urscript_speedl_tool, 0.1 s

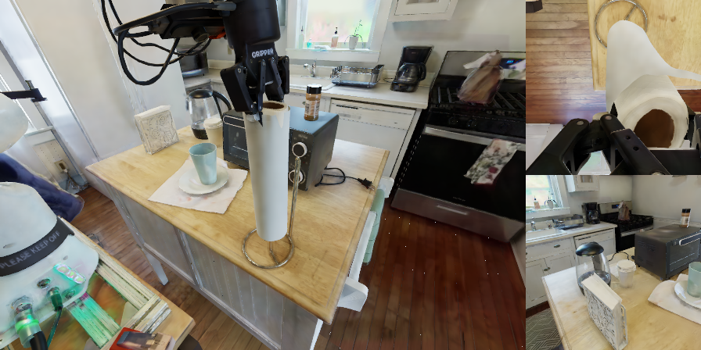R 7 129 341, 16 98 -10, 56 -1 83, 53. Camera 448, -1 56 83, 100 2 0

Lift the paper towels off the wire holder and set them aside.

speedl(in_tool([-0.044, 0.002, -0.246, -0.01, -0.02, 0.01]), a=5)
rq_move(219)
